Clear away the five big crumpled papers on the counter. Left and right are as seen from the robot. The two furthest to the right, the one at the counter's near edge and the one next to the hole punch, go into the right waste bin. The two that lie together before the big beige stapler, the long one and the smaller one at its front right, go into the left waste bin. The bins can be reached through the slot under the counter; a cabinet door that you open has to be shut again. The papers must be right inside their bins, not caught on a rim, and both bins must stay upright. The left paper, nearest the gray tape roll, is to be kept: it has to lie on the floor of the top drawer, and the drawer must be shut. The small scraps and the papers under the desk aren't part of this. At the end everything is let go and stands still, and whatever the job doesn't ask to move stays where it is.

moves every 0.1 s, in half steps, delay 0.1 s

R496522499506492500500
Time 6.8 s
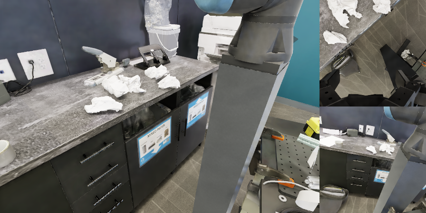C530 R505457421499600499600501508085

R492546501513484500500
R484590501524468503500
R479616500531458505500
R474640498537450509500
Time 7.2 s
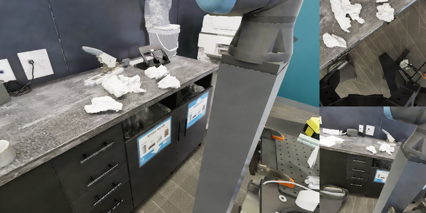C530 R503470422496599512597501524085

R473644496538448513500
R473640496534450514500
R475632495532454515500
R480606496523464514500
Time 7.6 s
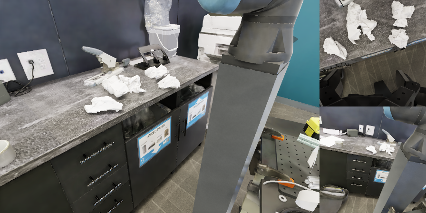C530 R498494422481593531585500553085

R486588494516470512500
R491554497509482508500
R494540495506488505500
R499520496503494503500
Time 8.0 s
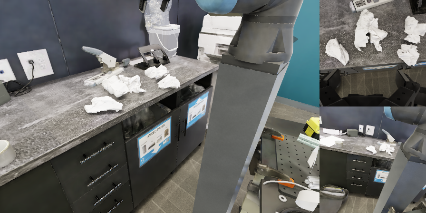C530 R495506422470589536576499565085

R501512496
R503506497
R503506497
R503504497
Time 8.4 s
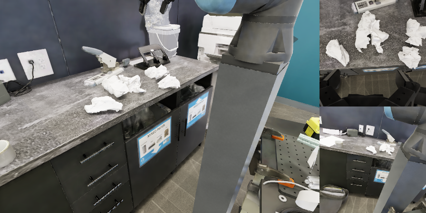C530 R495507422469588536575499566085

R501504496
R501504497
hold
hold
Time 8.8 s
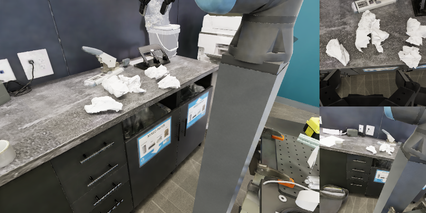C530 R495507422469588536575500566085

hold
hold
R490520488498492494500
R479540479497484490500
R461580464494468481489
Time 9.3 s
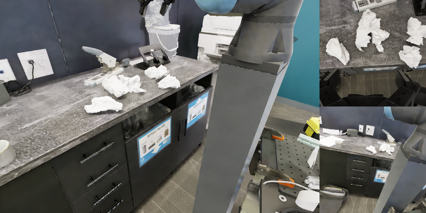C530 R494511420470589533572498569085

R451602457495460478489
R443624445500450473481
R440626444504448473491
R440632444508446472483
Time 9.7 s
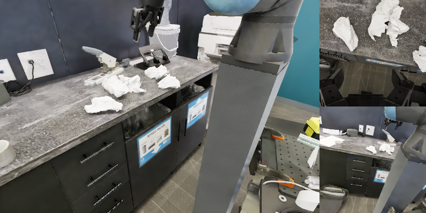C530 R484531411476594525549489587066

R441632445511448475491
R443634445516448478484
R443632445521446479491
R444634444524446482484
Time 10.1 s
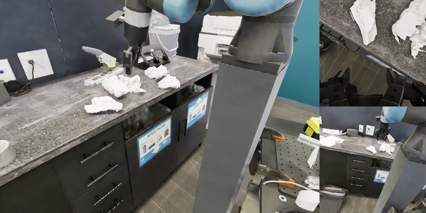C530 R474555401482595526516476596049

R444632444527446485491
R444634442530448490492
R444634442534448493500
R446634442537448497500
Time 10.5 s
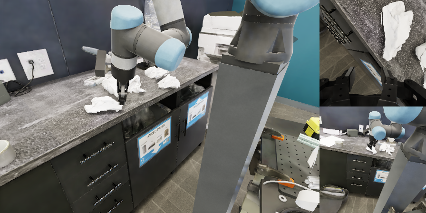C530 R464579390478590537482459589040

R446634442538448500500
R448630441540450506500
R450626441539452511500
R458606448535458512500
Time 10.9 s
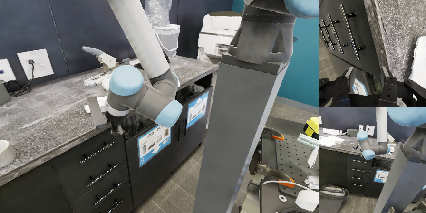C530 R454603380462578549458438566040

R465590457529464512500
R476562470520476510500
R483548478515482508500
R493522490508492504500
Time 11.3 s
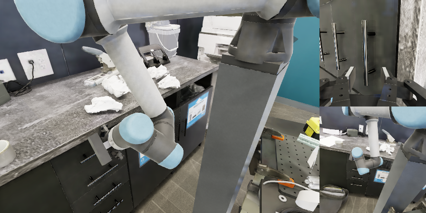C530 R449615374449569552452427549040

R498510494
hold
hold
hold
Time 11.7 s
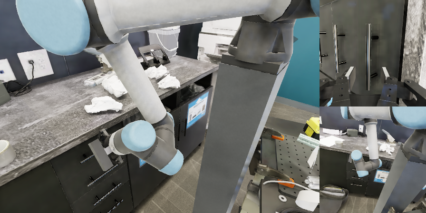C530 R448617373447567552452426546040

hold
R487516511
R473532521
R460550532500500500491
R456556533500500500491
R460552534500500500484
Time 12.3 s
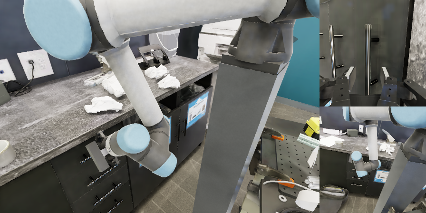C530 R442624377446566552452425546031

R467544529499500498493
R480532523499500498489
R485528518
R495518510
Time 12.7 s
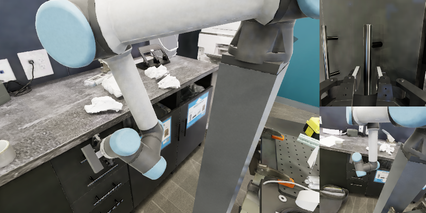C530 R437631382446567552452426546020

R499510504
R503504501
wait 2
R508502493
R517502486
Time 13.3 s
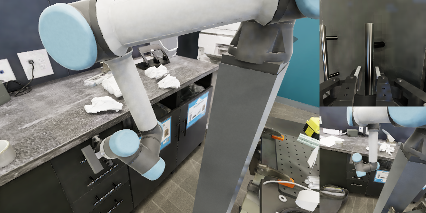C530 R437632382447567552452426546020

R528500474
R536502468
R553502449
R565502439
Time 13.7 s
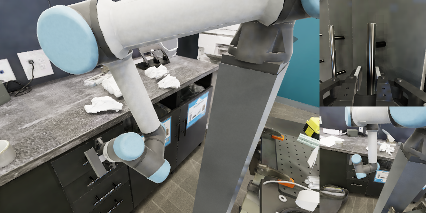C530 R442632377446567552452425546020

R576502430
R576502428
R577502427
R577502427
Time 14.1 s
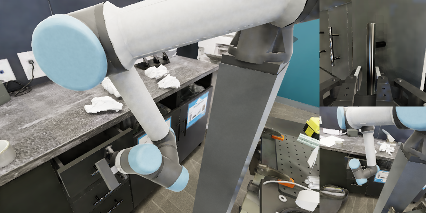C530 R455631364447567552452425546020

R577502427
R577504427
R575504432
R573504433
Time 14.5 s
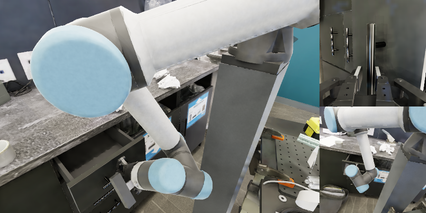C530 R468632351446567552452425546020

R561502443
R554502451
R538500467
R528500474
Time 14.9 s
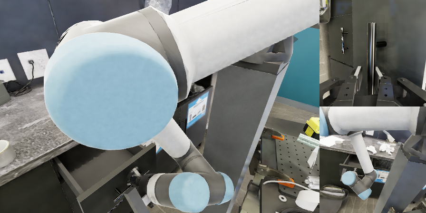C530 R478632342447567552452426546020

R513498488
R505498494
hold
hold
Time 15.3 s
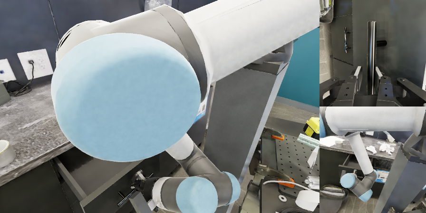C530 R480632341447567552452426546020

hold
R506484492500500500523
R514470485499502498523
R517450480494504494537
R514440479488508487525
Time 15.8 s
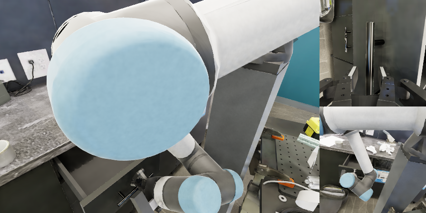C530 R482628339448568552451427547043

R508426481481512481526
R505420484478516478513
R494400495467522470524
R487384504460528467514
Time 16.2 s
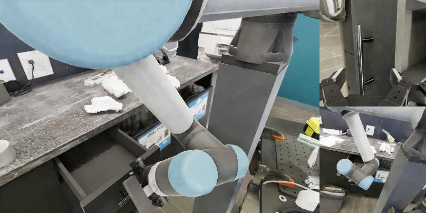C530 R484614336464581545446442561069

R471380528454528468516
R460390544456526474500
R442408575458520482500
R432418589460518487500
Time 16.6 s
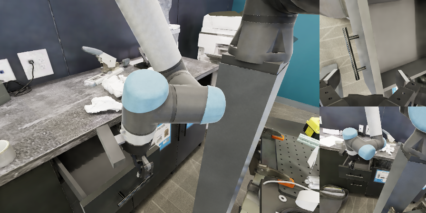C530 R477593343487596524450473582085

R429432600465514494500
R430438598468512498500
R443448583475510500500
R451454570479508500500
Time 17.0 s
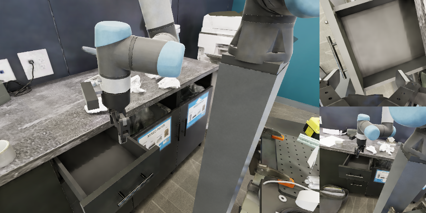C530 R465582360491599504457492590085

R465466547485506500500
R474474536488504502500
R486486517494502500500
R492492509
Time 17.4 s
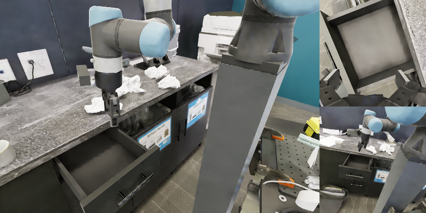C530 R461577367491600496459500591085

R495498504
R495498504
R494498502
hold
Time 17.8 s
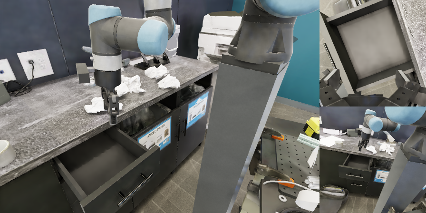C530 R461577367491600496459500591085

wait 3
R495502523501506502500
R491502543501510502500
R482504581499520503500
R477506604499528503500
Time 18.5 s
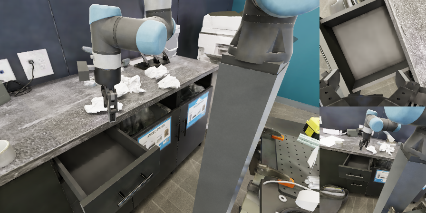C530 R459577374490599497465499594085

R470508629497534505500
R469510634497536505500
R471510633497534505500
R474510628499534504500
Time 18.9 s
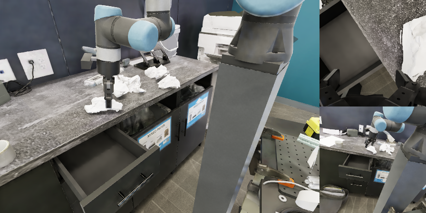C530 R453578395486599498483499599085

R480508607499528504500
R484508589499524503500
R492506559499516503500
R494508542498512501500
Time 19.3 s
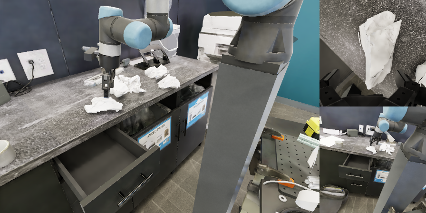C530 R449578416483599501501499600085

R500506519
R500506506
R502504499
R501504497
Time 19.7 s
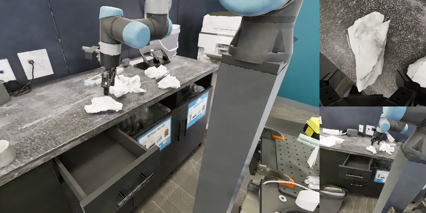C530 R449579418483599501504500600085

R501504497
R501504497
R502504499
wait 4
R494524500
R487550500
R485572500
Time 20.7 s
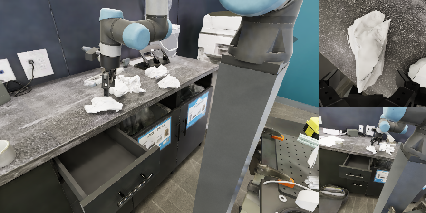C530 R448583418483599501504500600085

R487578500
R489564499500500500460
R491548499500500500460
R496522499500500500460
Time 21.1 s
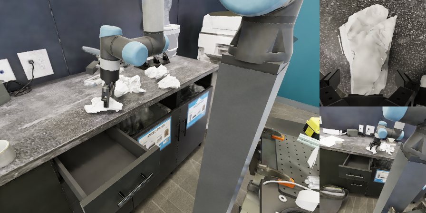C530 R446595419483599501504500600069

R499510498500500500460
R499500498500500500460
R499500498500500500460
R499500498500500500460
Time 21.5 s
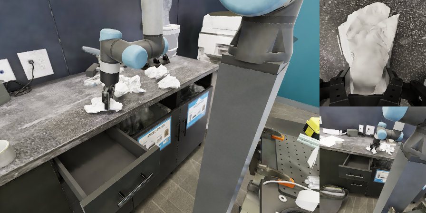C530 R446596419483599501504500600051

R501500497500500500460
hold
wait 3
R503476491502494499490
R507454483502488499490
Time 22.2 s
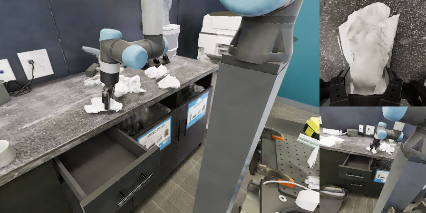C530 R446595418483599501504500600051

R517434448501476502490
R526434423499470504490
R538450387498462507490
R542470375498462507490
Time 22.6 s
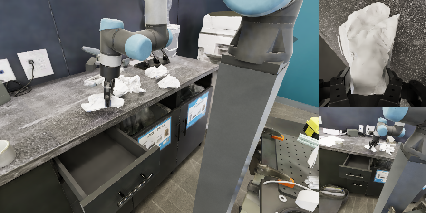C530 R451585405482598497486500599051

R540492382497464505490
R535502399497470505490
R524510429497480503490
R517512448497486503490
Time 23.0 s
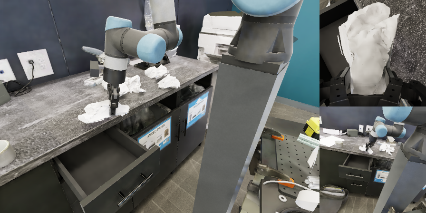C530 R458585386480598492467501594051

R505506477498494501490
R503502491
hold
hold
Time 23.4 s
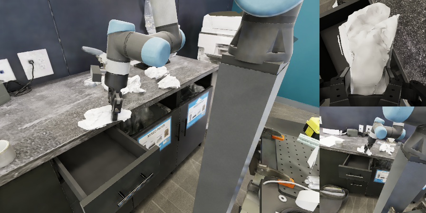C530 R458586383480597490465502594051

hold
R504510480500494500490
R512522458500488500490
R513556437500482500490
R510580432500482500490
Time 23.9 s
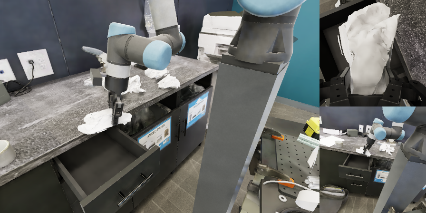C530 R460589377480597489459502591051

R496618447503488497490
R483638468505496494490
R478648490506502494490
R480642496505504496490
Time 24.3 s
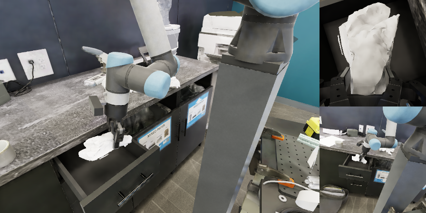C530 R458609370483598490455501589051

R488618502
R492598501
R496566501
R498548501
